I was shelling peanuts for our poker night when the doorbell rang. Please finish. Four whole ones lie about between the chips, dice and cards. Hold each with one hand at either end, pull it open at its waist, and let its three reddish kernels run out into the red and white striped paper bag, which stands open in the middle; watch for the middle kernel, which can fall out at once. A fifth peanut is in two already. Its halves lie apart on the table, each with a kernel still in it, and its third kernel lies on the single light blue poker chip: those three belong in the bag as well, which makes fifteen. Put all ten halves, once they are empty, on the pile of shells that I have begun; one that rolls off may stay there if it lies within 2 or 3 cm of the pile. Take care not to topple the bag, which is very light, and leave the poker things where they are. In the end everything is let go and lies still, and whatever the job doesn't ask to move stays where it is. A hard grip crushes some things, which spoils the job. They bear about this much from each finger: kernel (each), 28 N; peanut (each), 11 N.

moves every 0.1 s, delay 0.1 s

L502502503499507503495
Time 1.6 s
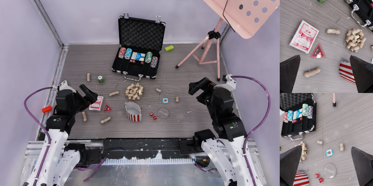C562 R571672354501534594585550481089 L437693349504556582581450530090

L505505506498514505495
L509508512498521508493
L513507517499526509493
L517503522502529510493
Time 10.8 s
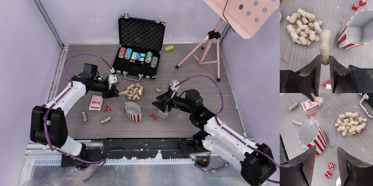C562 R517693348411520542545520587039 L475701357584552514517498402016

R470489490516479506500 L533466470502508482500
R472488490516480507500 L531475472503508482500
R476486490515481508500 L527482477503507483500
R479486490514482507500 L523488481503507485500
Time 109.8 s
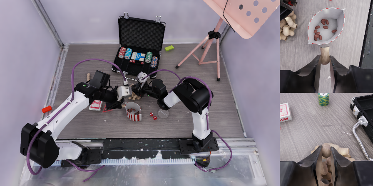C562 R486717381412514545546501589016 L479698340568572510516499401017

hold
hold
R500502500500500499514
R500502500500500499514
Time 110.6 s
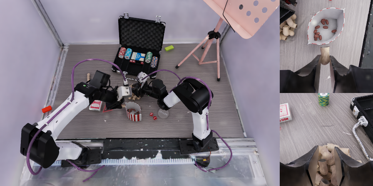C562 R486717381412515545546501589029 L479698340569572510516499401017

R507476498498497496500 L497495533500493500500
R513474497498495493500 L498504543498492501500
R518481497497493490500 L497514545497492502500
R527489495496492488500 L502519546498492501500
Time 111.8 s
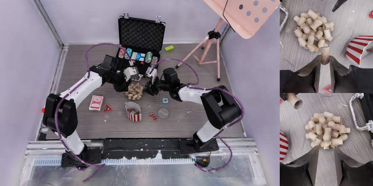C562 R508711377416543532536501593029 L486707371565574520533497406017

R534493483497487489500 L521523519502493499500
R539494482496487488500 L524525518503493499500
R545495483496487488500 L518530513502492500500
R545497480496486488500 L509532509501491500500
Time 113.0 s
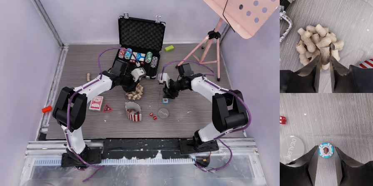C562 R534719367430571509513501599029 L494717376562573529544499410017

R507505497498494493500 L498509500
R506505497498495493500 L499503501
R505505497498495493500
R503504496498495494500
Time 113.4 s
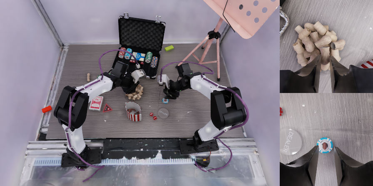C562 R536722368435575507510500599029 L494719376562573529544498410017

R502501495497495496500
R501498496498496498500
R501496496498497499500
R500495496498498500500
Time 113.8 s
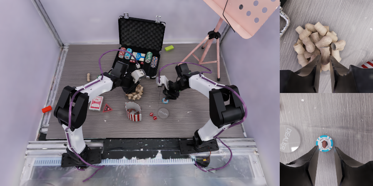C562 R536724368437578505508499600029 L494719376562573529544498410017

R500495496497498500500
R499494495497498500500
R499495496498498500500
R499497496
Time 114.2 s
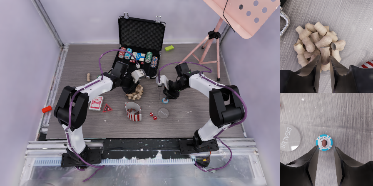C562 R536723368438578504507500600029 L494719376562573529544498410017

R499499496
R499499497
R498499499
R498499500
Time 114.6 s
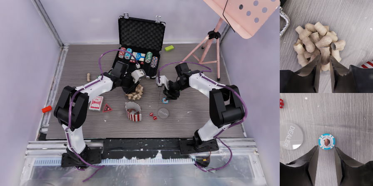C562 R537723366438579503506502600029 L494719376562573529544498410017

R498498501
R498499501
R499499501
R499499501
R499499501
R499499501
R499499501
hold
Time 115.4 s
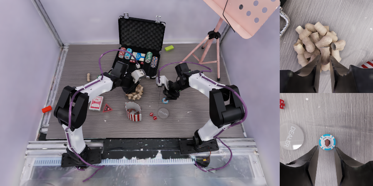C562 R536723366438578502506502600029 L494719376562573529544498410017

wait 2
R500502502500501501495
R499505501500501501495
R500509501500501501493
R500512500499501500494
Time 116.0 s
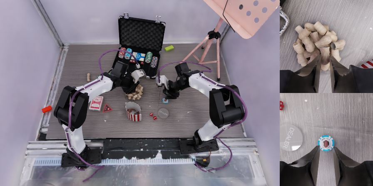C562 R536722368437577504506500600024 L494719376562573529544498410017

R501516497498501500495
R502519495497501499500
R502520493496502499500
R502519494496502499500
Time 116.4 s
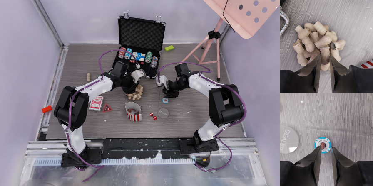C562 R535724368436577505506498600020 L494719376562573529544498410017

R502519495496502500500
R502519494496502500500
R502520494496502500500
R502518494497502499500
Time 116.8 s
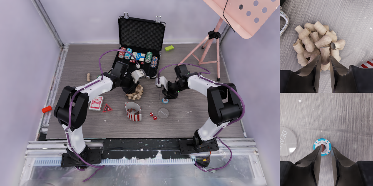C562 R535727368436577505506499600020 L494719376562573529544498410017

R502515495497502499500
R502512494497502499500
R503510494496502499500
R503510492496502499500
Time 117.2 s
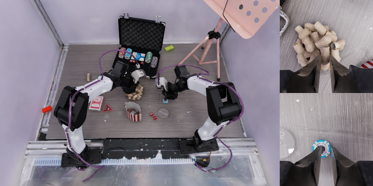C562 R535728369436576506506498600020 L494719376562573529544498410017

R503510492495501499500
R503510492495501499500
R503509493496501499500
R503506494497501499500
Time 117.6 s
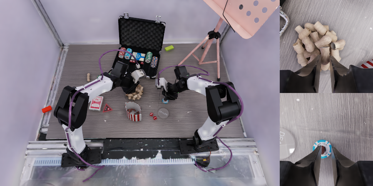C562 R535730368436577504507500600020 L494719376562573529544498410017

R502503496
hold
hold
hold
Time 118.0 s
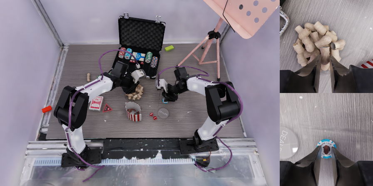C562 R535731367436577503507502600020 L494719376562573529544498410017

R500499501500500500495 L500500500501500500512
R500499501500500500495 L500501500501500500512
R500499501500500500493 L500498500500500500510
R500499501500500500494 L500495502
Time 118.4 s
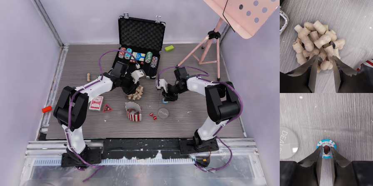C562 R535731367436577503508502600015 L493720375561574528544498410028

R500499501500500500495 L501485503
L501474503
L494468507502492500516
L487463512503484500516
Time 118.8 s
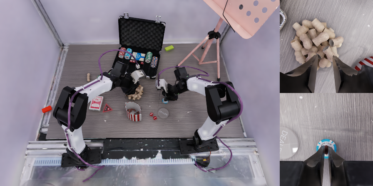C562 R535731367436577503508502600009 L493717375561574528544497410032

L473470515502479500512
L462479519501477500500
L457489520499477501500
R498493500 L453498519498478502500
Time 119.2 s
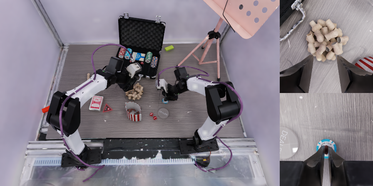C562 R535731367436577503508502600009 L485707379556572542560500420044

R495486498 L454502515497479502500
R492480497 L453503515497480502500
R493482498 L465502511498485501500
R486475494502500499500 L465501512499485501500
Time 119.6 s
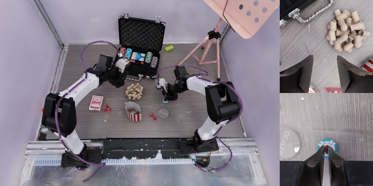C562 R534729366436577502508504600009 L472707384546573550574499433044

R481470492503500497500 L465502512499485501500
R475464489503500496500 L458503515499482501500
R482470493503501496500 L466502513499486501500
R484472493502502495500 L464503514500485501500
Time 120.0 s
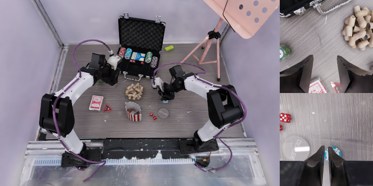C562 R527721363437577501505502600009 L461707388538574555583499444044

R484475490501503494500 L464504514500485501500
R478471487501503493500 L458504516500482501500
R483474490502502495500 L467504514500486500500
R483473492503504495500 L465505516501485501500
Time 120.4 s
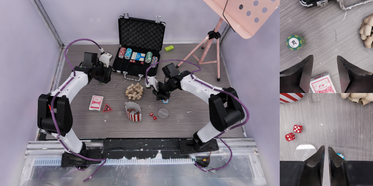C562 R520715359439580499504504600009 L450707390530575559590499456044

R483474491503504495500 L465507518501484501500
R476471487503503494500 L459509521501482501500
R481474491503503496500 L467509519501485500500
R482474492503504495500 L464514521500484501500
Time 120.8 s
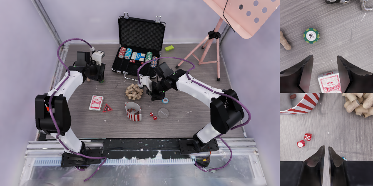C562 R512708355442581499503504600009 L440707393521575563595499469044

R482477492503505494500 L464518523500484501500
R475474488503504494500 L459520526500482501500
R480481491503503495500 L468515524501486501500
R480486491501504494500 L468515525503484501500
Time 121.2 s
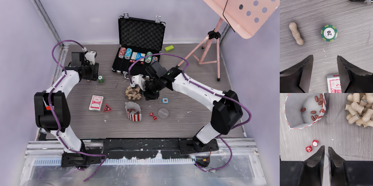C562 R504700352443582500503502600009 L430713395512577563599499483044

R479489490501505492500 L471516525504483501500
R472486488502504493500 L470521526504482501500
R470490487502503494500 L475525522503481501500
R476496490502504494500 L479524518502481501500
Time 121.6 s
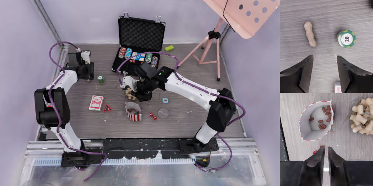C562 R495696347447585499503503600009 L424717399503576565600499496044

R482503494502505494500 L486521514502482501500
R485504495503504494500 L489520511501484501500
R488502497504504496500 L491521508500486501500
R492502501504503497500 L494519506500490501500
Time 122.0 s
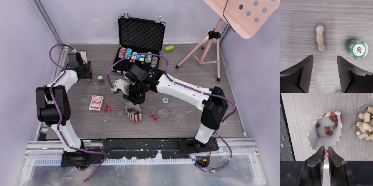C562 R490698344452588499505504600009 L420719402494575566599499511044

R495504503504503497500 L497517505500494501500
R497506505504503497500 L499515505500496501500
R496508504504502497500 L500513506
R495507504505501498500 L500513506
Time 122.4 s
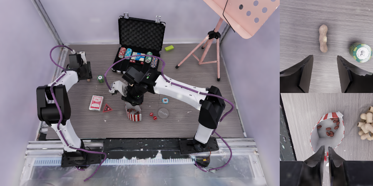C562 R490700343454589499506504600009 L419720402491575566599499514044

R495507504505501498500 L500513505
R496505504505501499500 L500512504
R496503505505501499500 L499507503
R496502505505501500500 L499502502
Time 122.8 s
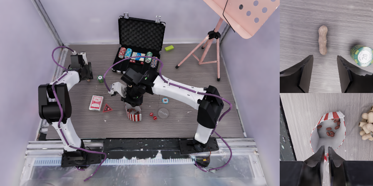C562 R489701343455589499506504600009 L419724403490575565599500516044

R496502505505501500500 L499499502
R496502505504501500500
R496502505504501500500
R496502504504501500500
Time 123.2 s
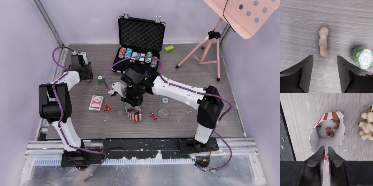C562 R489701343456590500507503600009 L419723403489575566599500516044

R497501503503501500500
R498501502
hold
hold
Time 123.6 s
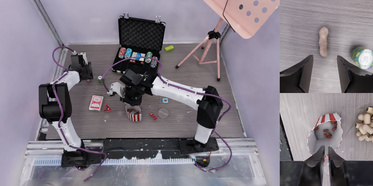C562 R488701344455589503507500600009 L419723403489575566599500516044

R502501500
R502502499
R502501499
R502501499
R502501499
R501501499
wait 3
R509494503500500502520
R516488507500500503520
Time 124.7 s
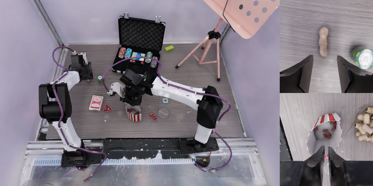C562 R488702344456590503507500600013 L419723403489575566599500516044

R529488513500499505515
R537484519501499507500
R540483518502497508500
R538486517503496509500
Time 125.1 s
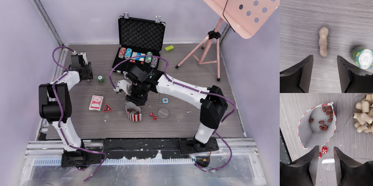C562 R499702350455589503512502599028 L419723403489575566599500516044

R536492516503494509500
R537497516502494508500
R523494512503494508500
R522495514504494509500
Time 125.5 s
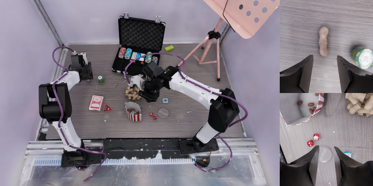C562 R513704355453588503513504599028 L419724403489575565599500516044

R523498513504493509500
R530501516504494510500
R523497515504495508500
R520500514505494509500
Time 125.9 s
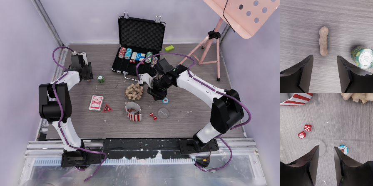C562 R523708360450587502514506599028 L419724403489575565599500516044

R519503513506493509500
R526510514505493509500
R521505513505495508500
R513505512506494508500
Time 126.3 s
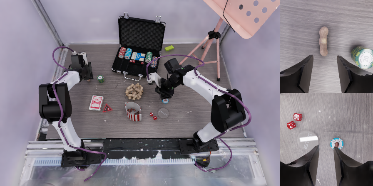C562 R532712363447585502513506599028 L419723403489575565599500516044

R506508508505493508500
R506513507504494508500
R507513508503495507500
R505511508503496507500
